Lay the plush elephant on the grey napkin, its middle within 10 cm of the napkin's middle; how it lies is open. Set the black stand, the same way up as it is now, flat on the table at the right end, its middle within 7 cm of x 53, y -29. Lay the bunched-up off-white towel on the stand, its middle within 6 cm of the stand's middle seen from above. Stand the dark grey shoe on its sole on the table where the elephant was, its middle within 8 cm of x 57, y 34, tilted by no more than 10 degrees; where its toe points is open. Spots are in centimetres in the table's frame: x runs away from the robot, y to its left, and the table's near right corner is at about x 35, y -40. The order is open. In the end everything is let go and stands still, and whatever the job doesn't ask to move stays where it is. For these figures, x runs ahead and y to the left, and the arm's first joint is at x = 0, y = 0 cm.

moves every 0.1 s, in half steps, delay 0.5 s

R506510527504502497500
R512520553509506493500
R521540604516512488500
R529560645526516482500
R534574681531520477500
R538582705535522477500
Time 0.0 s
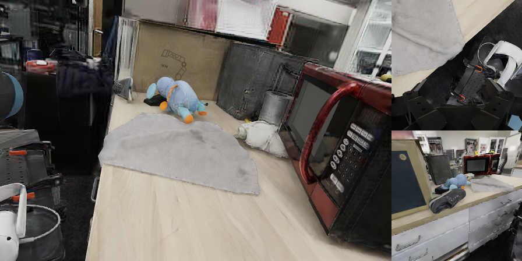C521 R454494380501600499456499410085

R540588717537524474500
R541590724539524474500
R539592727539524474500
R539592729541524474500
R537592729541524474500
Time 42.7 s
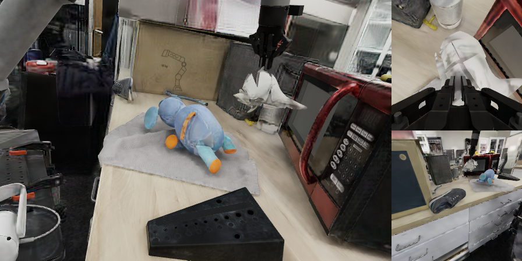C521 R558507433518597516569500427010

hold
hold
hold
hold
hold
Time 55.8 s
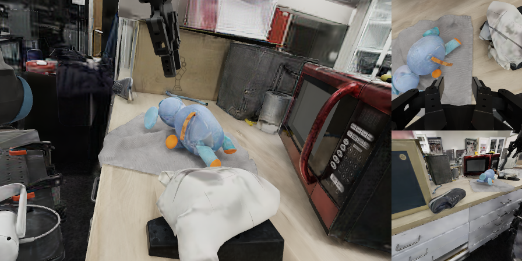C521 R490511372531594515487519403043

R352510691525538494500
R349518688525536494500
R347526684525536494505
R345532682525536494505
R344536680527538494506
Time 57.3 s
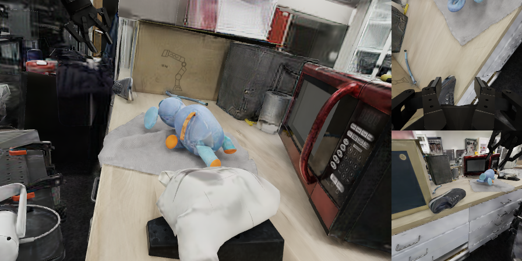C521 R424518458551582525441555440051

R396558659527528480500
R444578646531520465500
R488596637533516451500
R527606617534510441500
R555610599531506435500
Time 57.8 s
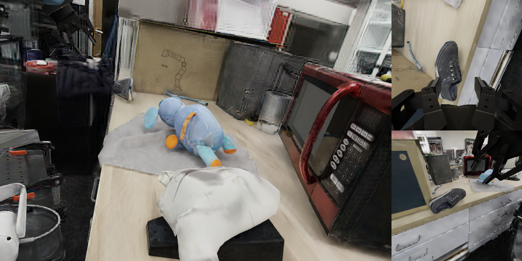C521 R402525485559577525433563461051

R557596573526504444500
R554580549519502453500
R536558527512502468500
R522536515507500481500
R511522508503500490500
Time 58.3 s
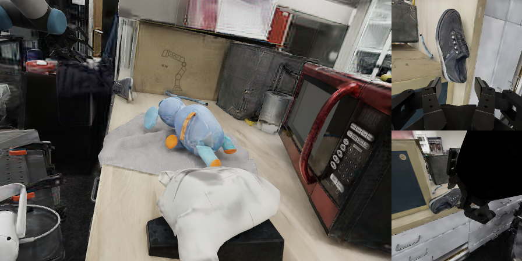C521 R398536504574560529445580477051

R505512505
R503508504
R501504504
R501504504
hold
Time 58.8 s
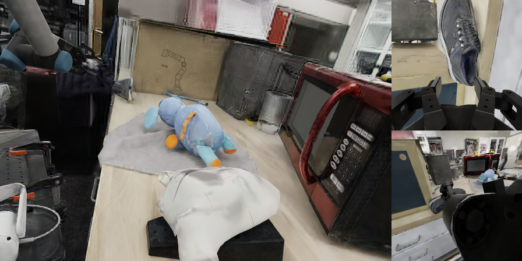C521 R405546512586538534464592486051

hold
hold
hold
hold
R517508506505500491500
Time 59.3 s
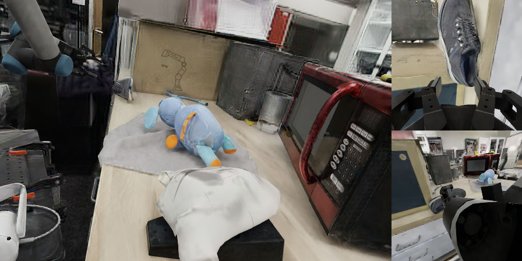C521 R405547512586537534465593486051

R532516513509498480500
R560528526515496465500
R584540536519494453500
R599540540518494457500
R605538539515496463500
R596530533510498474500
R585522528506498485500
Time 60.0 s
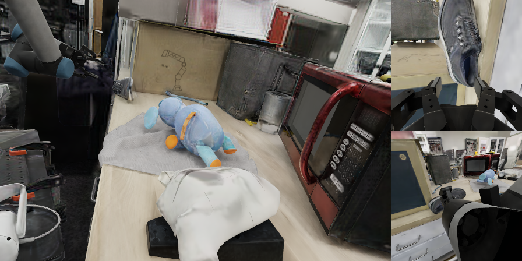C521 R407548513587534535468594487051

R568514524503500492500
R555510520
R539506515502500498460
R523504509500500500460
R513502504500500500460
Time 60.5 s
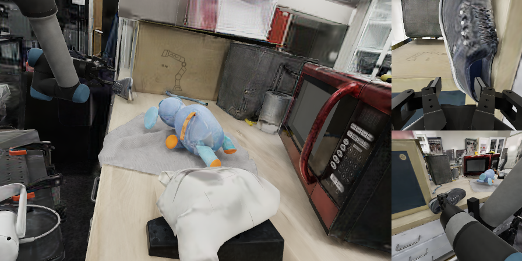C521 R422554520591513539489599495051

R507500503
R504500501500500500460
R502500502500500500470
R502500500500500500484
R500502500500500500488
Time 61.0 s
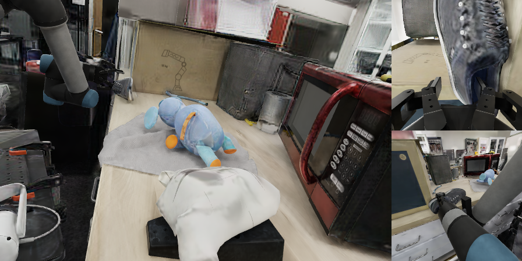C521 R428555523591511539490599496044

R500502498500500500488
R500502498500500500488
hold
hold
hold
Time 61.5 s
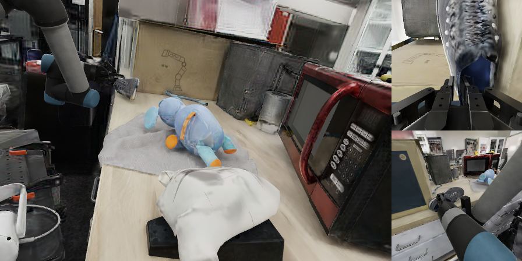C521 R429555523591511539490599496012

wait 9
R499484494497500505490
R498466488494500511490
R497432476491500522490
R493402469488500530490
R493390463487500532491
R492386461487500532493
R493404465488500528494
R493420469491500522494
R495446477494500515494
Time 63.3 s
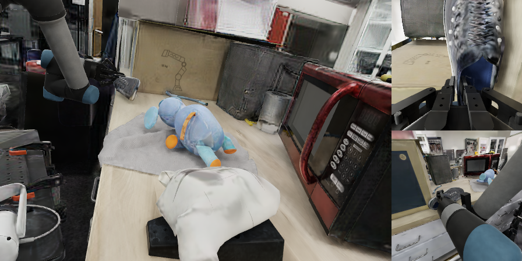C521 R429550522591517539485599493007

R498466484497500508494
R498480488
R499488492
R499490494
R499492494
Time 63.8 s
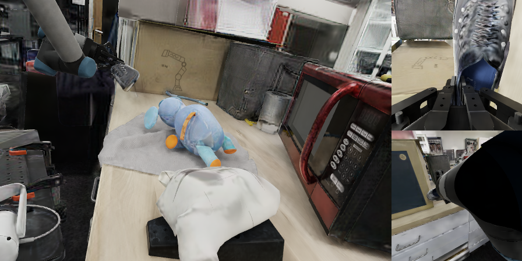C521 R428536517587532537470595487007

R499494496
R499496496
hold
hold
hold
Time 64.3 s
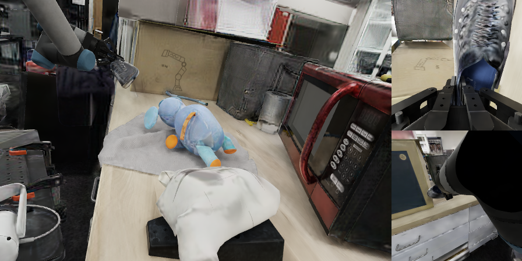C521 R428534516586534537469594486007

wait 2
R515498492492492503494
R530494482485482508494
R557488461468466515494
R581484444455450521494
R599486429445438524494
R612488419438430529494
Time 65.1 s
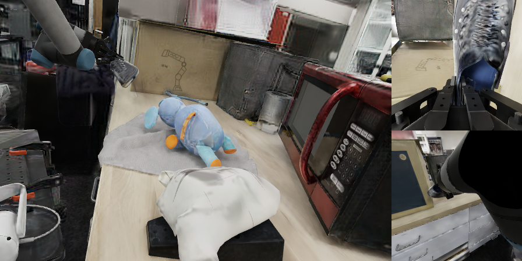C521 R428533516586534537469594486007

R615500415434426530494
R617510412432422532494
R615528415432422532494
R615542417432420534494
R614558423432422534494
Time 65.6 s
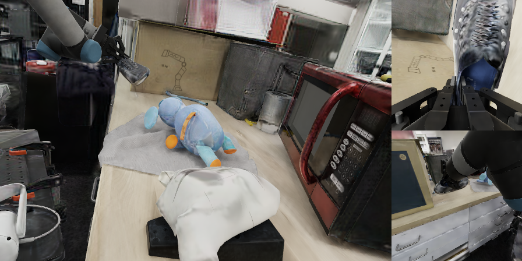C521 R439531509573551546466585460007

R613570427432422534494
R606580434438426533494
R600588439442430531494
R578594452455446525494
R558600465466460519494
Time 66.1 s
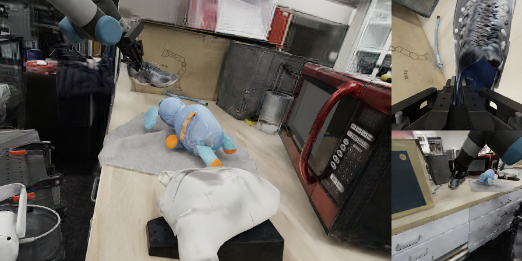C521 R457535496542579545478557421007

R535588479479474511494
R521576489487484508494
R512562496494492503494
R506550499
R504536499498498502522
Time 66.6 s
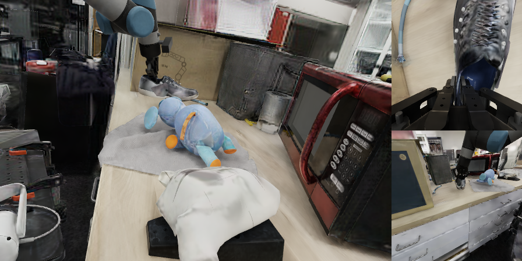C521 R472548487516594529503529404007

R502526500498500502522
R500518500498500502522
R500512500498500500522
R500510500498500500519
R500508500
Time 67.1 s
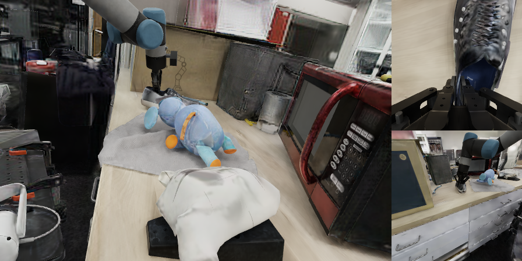C521 R474557486512596525508524403007

R498508500
R498506500
R496504503
R496504501
R496504501
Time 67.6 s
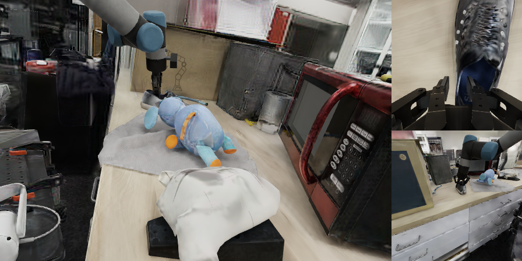C521 R474558485512596525508524403028

R496504501
R496504501
R496504501
R496504501
R496502501
R496502501
R496502501
R496502501
R496502501
R496502501
R493480495500498502505
R490456489500498502505
R487420482500498502512
R488388475500500500512
R491354479502500500520
R493330483502500498517
R497326490502500498521
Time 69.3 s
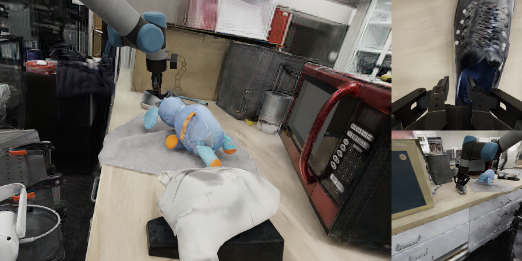C521 R474558485512596524508523403028

R497328494502500498517
R499356496502500498515
R500382498502500500510
R500418498502500500506
R500446498
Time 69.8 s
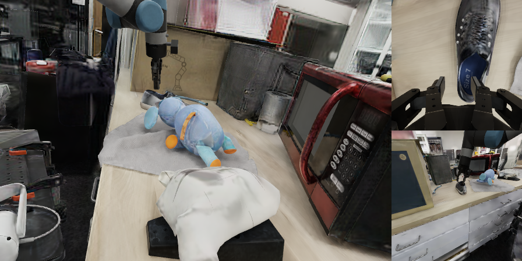C521 R473541482511596524508523403045

R500466498
R500478498
R500482498
R500486500
R500490500
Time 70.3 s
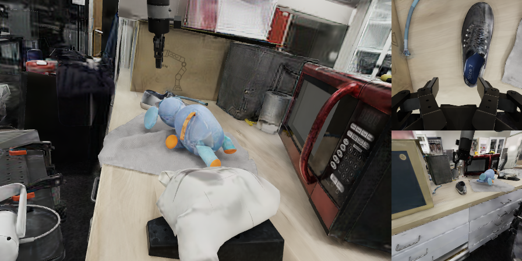C521 R472524482511596524508523403060

R500496500
hold
hold
hold
hold
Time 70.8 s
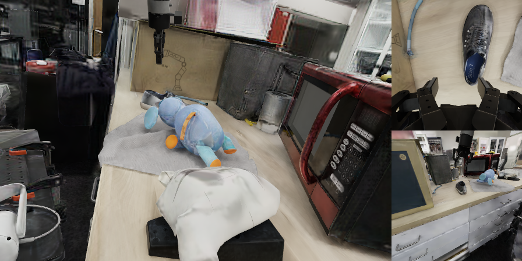C521 R472521482511596525508524403060

hold
R500504500
R500504500
R500504500
hold
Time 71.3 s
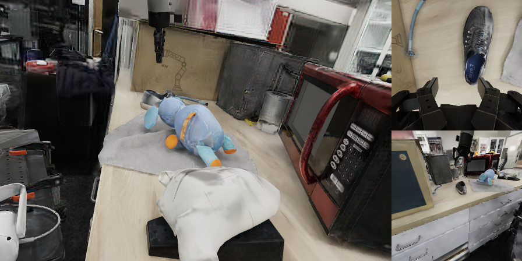C521 R472521482511596525508524403060

hold
hold
hold
hold
hold
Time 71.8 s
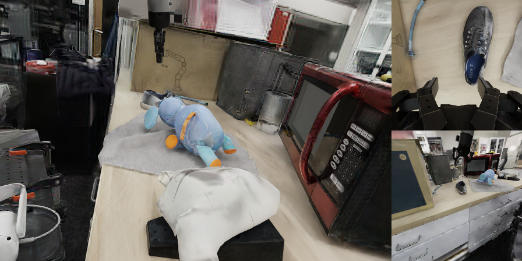C521 R473521482511596525508524403060

hold
hold
hold
hold
hold
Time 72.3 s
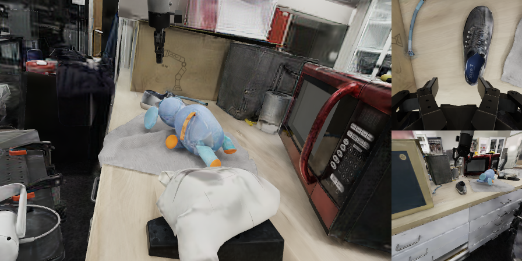C521 R473521482511596525508524403060

done
